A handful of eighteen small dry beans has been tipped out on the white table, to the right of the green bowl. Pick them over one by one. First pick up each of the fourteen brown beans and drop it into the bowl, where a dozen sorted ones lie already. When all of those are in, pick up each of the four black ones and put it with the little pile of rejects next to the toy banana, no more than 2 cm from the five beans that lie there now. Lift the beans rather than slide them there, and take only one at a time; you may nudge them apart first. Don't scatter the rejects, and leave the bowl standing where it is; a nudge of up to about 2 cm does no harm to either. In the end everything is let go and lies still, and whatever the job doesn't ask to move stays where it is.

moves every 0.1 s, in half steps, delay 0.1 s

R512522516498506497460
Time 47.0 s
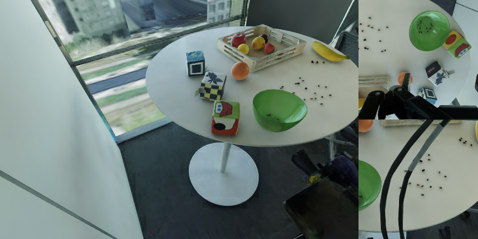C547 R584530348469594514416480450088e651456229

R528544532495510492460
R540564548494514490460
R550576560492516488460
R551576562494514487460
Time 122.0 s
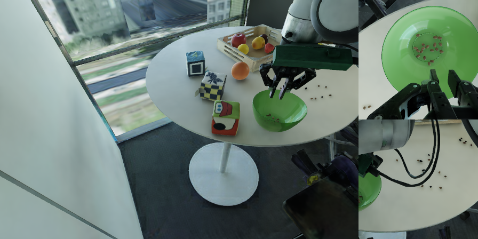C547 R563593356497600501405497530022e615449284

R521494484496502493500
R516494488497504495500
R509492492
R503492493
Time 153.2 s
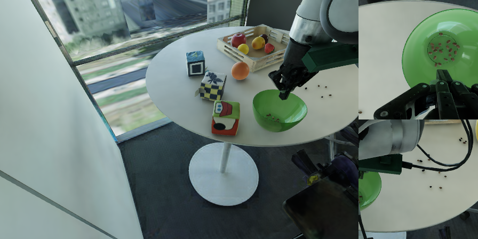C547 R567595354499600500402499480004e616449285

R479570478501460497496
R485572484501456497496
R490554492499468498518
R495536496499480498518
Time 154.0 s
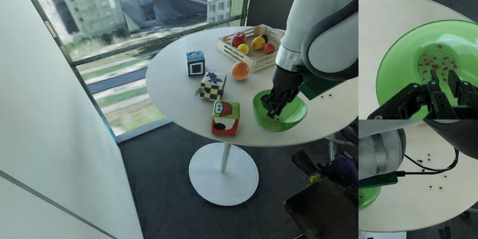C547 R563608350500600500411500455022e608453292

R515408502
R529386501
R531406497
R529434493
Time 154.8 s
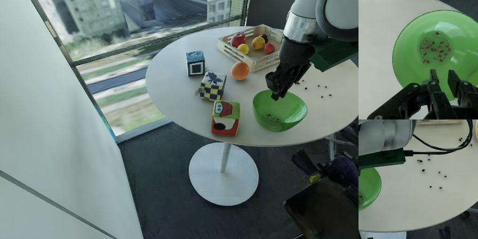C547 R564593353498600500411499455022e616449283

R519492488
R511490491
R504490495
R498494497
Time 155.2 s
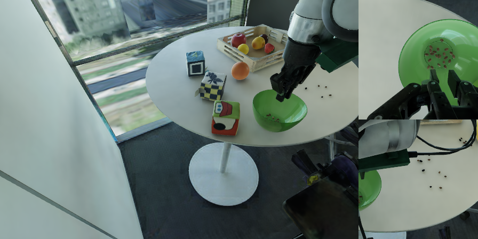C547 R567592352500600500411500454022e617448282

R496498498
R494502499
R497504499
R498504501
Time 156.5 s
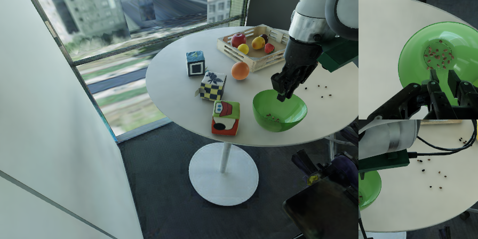C547 R567592351501600500411501455022e618448282

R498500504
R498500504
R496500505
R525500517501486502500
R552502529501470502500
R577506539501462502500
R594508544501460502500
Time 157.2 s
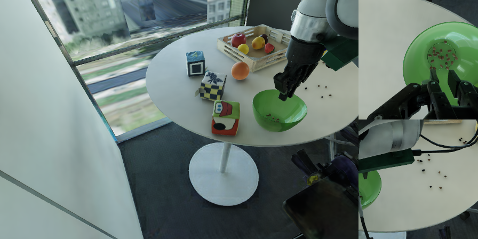C547 R569592353501600500414501449022e619448282

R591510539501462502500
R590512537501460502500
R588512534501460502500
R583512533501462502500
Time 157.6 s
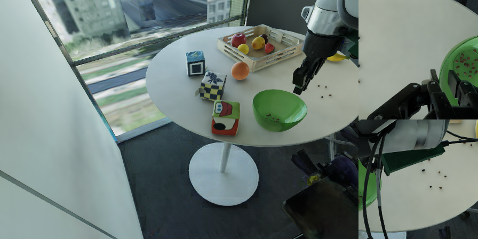C547 R583593360501600499424500435022e621448284

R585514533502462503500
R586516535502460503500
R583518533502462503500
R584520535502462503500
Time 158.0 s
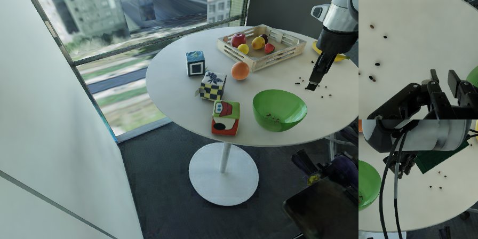C547 R595595365502600499437500422022e622448286

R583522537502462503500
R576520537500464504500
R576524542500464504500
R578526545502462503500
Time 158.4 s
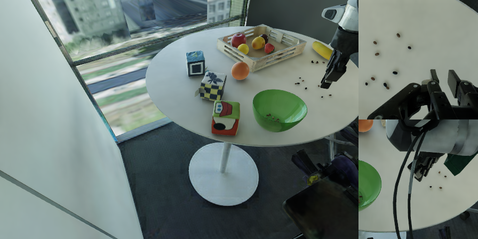C547 R608598369502600499452500413022e623449290

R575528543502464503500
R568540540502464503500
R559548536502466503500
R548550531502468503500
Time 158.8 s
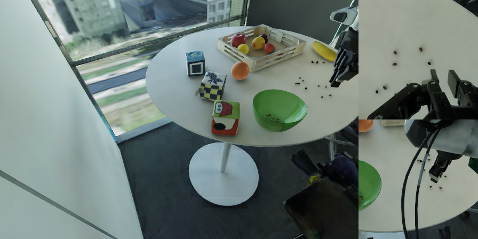C547 R619602374502600499467500406022e624452296

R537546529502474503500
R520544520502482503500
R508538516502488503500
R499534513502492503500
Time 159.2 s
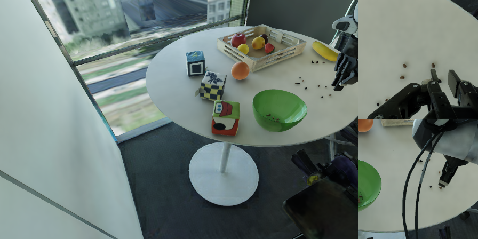C547 R625608377502600499477499403022e623455303

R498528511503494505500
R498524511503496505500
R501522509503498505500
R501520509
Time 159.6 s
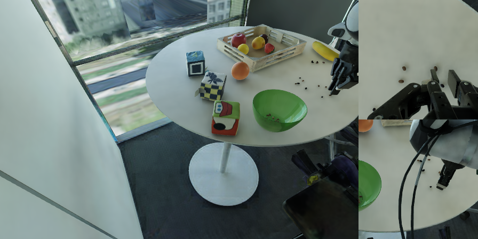C547 R625613377502600499479499402022e622457307

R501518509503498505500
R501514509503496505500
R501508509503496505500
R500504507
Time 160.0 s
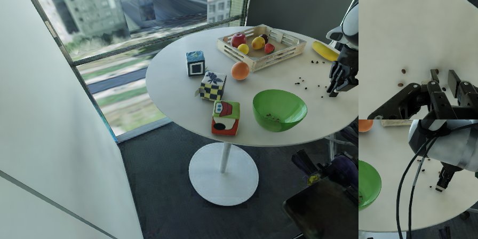C547 R625615377502600498479499402022e622459309

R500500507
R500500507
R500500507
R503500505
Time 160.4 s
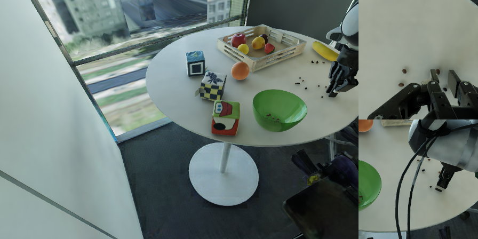C547 R625615378501600499479499402022e622459309

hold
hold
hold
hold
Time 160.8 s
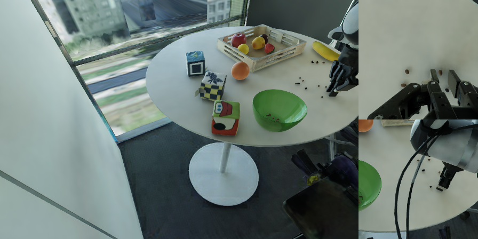C547 R625615378500600500480500402022e623459310

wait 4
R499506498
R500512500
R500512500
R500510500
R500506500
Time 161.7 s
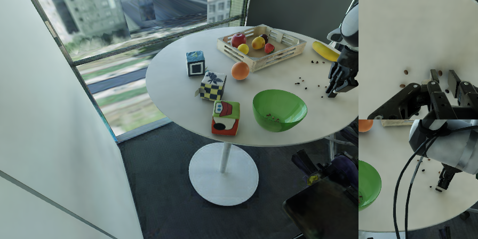C547 R625617378500600500480500402022e623460310

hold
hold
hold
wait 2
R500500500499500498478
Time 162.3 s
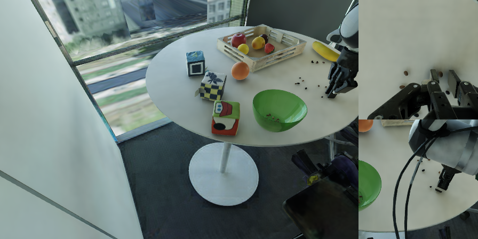C547 R625617378500600500480500402022e623460311

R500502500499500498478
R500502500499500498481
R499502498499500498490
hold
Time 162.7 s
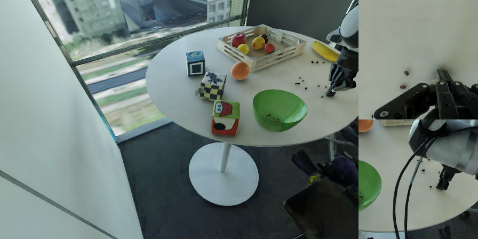C547 R625617378500600500480500402004e623460311

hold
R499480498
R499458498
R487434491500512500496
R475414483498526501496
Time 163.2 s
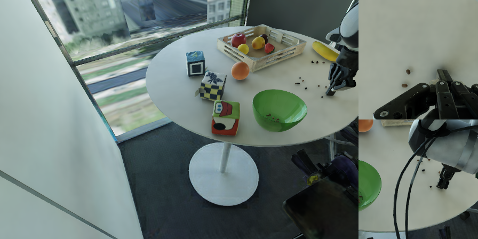C547 R625616379501600501481501402004e622459310

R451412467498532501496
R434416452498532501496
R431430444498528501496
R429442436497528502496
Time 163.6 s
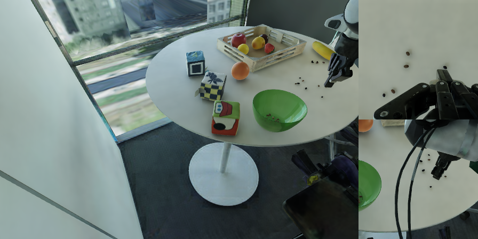C547 R618606379501600501469502405004e621455302

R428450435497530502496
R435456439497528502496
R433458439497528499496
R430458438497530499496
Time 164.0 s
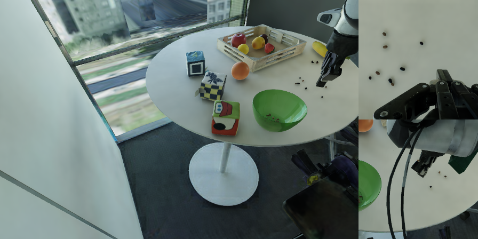C547 R606601373500600501457501410004e621451295

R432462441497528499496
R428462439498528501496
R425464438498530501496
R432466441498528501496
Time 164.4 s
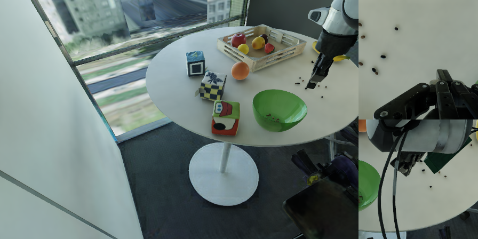C547 R594597368500600501446501416004e620450289

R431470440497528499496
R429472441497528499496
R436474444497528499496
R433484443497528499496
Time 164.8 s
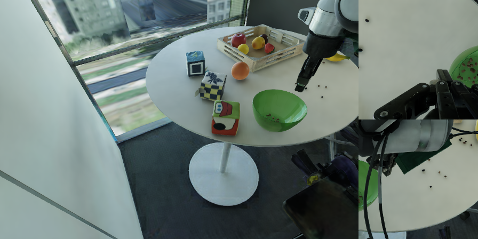C547 R582595362500600501435500424004e619449286

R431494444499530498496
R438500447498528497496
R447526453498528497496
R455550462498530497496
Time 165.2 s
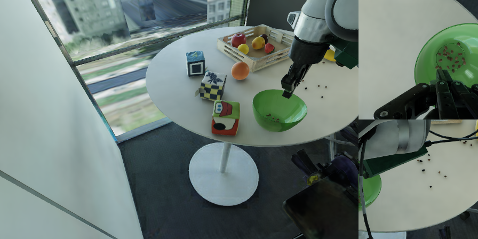C547 R570594355499600501426500433004e617449285

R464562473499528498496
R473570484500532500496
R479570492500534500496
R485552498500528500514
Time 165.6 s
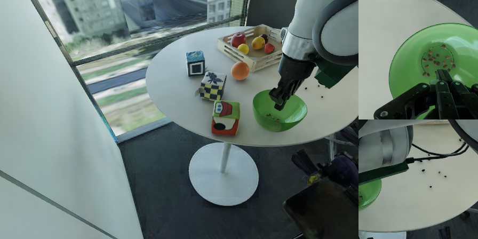C547 R565602350501600500418500443004e612451288

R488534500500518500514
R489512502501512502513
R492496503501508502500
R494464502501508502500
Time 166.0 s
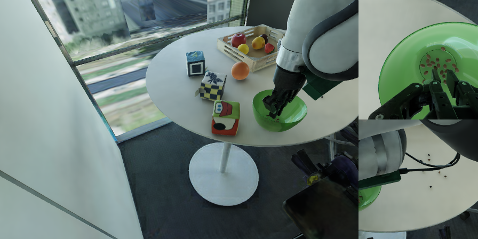C547 R564608350501600500414501449018e608453292

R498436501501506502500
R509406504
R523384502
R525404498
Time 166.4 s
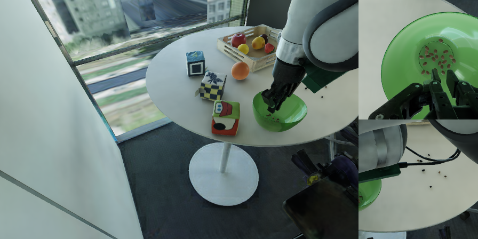C547 R563602352500600501413500450018e610452290

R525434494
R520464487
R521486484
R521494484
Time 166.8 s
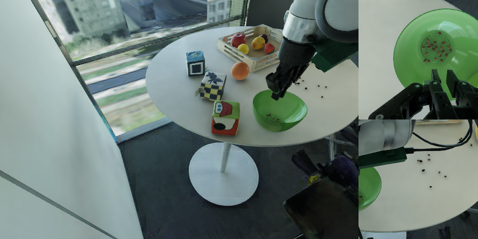C547 R563593354499600501413500451018e616449284

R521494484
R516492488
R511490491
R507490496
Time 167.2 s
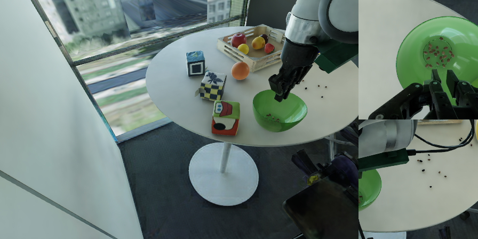C547 R565593352501600500413500451018e617448283

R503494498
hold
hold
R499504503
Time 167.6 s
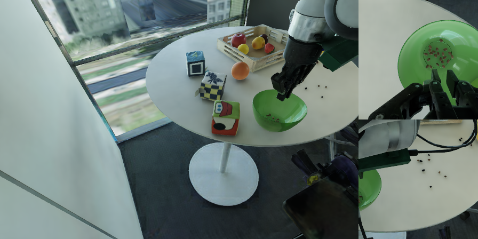C547 R566592352500600500413500451018e618448282

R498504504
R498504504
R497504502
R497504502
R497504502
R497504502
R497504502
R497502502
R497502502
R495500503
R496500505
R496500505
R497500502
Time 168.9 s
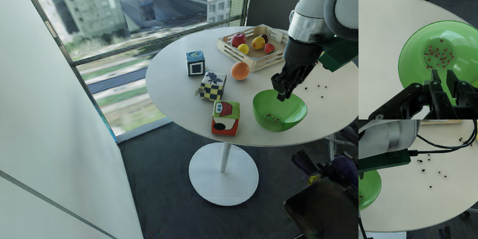C547 R566592352501600500413501451018e618448282

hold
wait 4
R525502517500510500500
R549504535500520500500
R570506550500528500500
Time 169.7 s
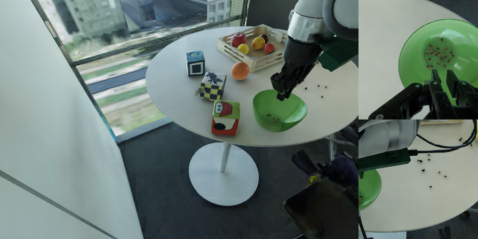C547 R567592353501600500412501453018e618448282

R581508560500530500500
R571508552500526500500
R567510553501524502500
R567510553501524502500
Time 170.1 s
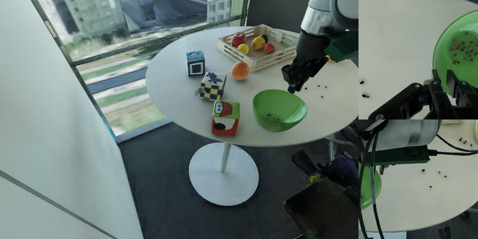C547 R579593361501600500406501465018e619448285

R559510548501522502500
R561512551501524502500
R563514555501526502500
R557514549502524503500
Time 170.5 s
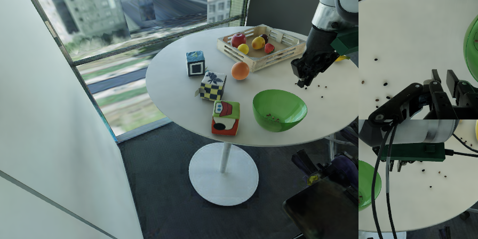C547 R589594368502600499403502476018e620449288

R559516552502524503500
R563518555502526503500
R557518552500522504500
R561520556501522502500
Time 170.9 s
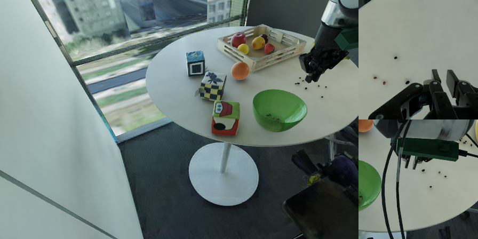C547 R599596375502600499401501489018e620451292

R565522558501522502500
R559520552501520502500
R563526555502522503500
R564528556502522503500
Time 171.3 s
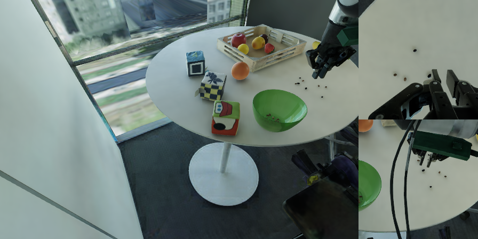C547 R609598382502600499400502502018e620453298

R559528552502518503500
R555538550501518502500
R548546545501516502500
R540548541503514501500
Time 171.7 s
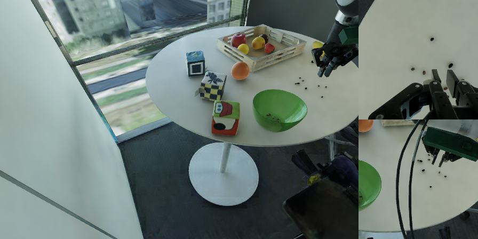C547 R618602388501600498401501514018e620456304

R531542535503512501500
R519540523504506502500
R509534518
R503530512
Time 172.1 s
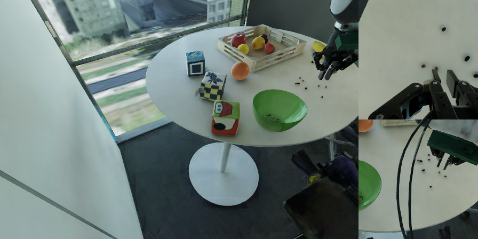C547 R622609392501600498402502521018e619460311

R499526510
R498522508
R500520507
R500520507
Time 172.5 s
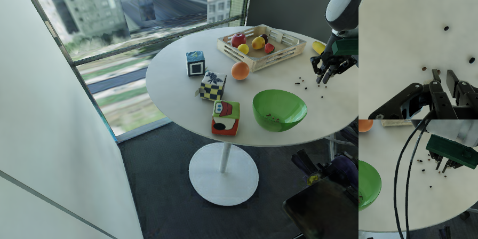C547 R623613392501600498402502521018e618463313

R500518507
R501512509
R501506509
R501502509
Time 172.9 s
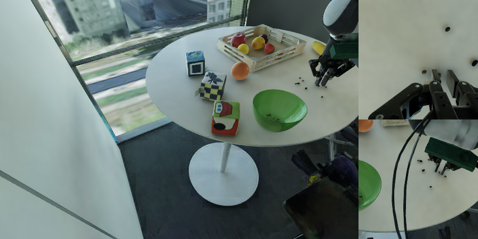C547 R622615392501600498402502521018e618464315

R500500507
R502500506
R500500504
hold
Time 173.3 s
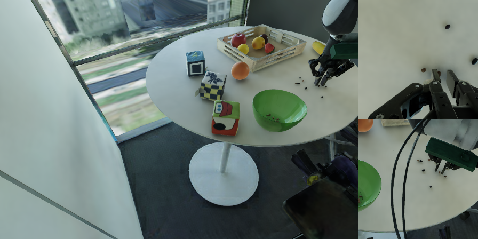C547 R622615393500600499402501521018e618464315

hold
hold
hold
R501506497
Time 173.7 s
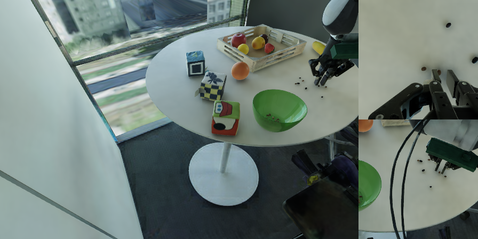C547 R622615393500600500402500520018e618465316

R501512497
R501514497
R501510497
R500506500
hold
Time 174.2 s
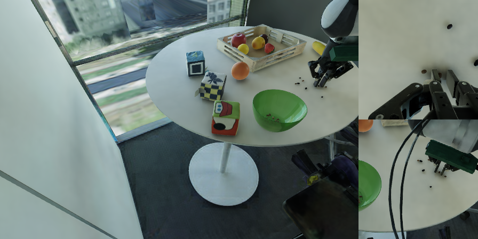C547 R622617393500600500402500520018e617465316

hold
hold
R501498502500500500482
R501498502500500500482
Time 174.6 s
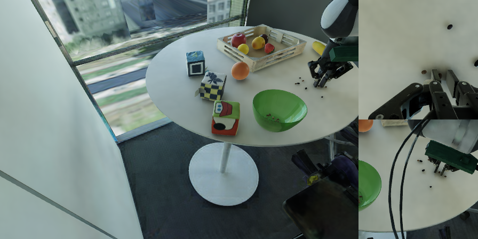C547 R622617393500600500402500520017e617465317

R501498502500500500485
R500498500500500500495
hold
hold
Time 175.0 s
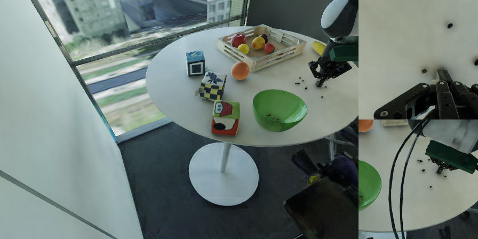C547 R623617393500600500402500520004e617465316

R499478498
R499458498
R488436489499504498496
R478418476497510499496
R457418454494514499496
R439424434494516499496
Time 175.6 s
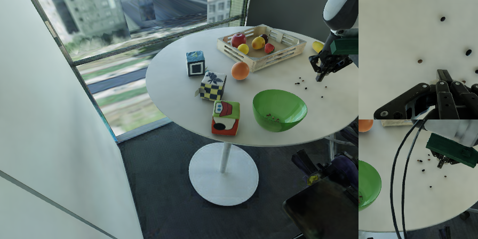C547 R621611395500600502402499521004e618462313

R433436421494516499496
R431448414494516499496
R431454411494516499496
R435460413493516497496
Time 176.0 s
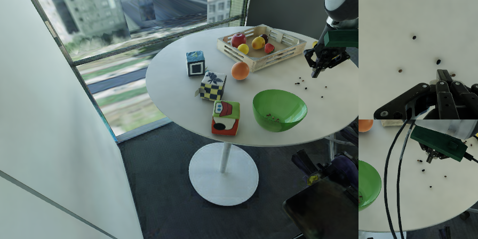C547 R610603389499600502404498527004e617457304

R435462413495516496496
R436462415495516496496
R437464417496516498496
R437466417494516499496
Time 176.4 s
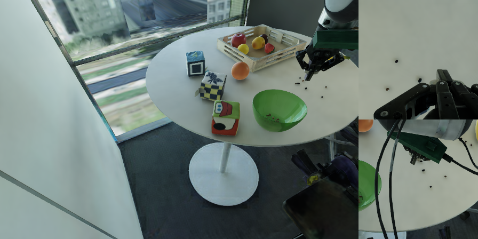C547 R598599380499600502405499532004e616453297

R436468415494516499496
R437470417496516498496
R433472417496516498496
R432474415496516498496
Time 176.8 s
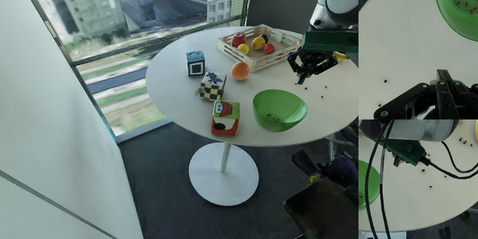C547 R587596372499600502407498537004e617451291

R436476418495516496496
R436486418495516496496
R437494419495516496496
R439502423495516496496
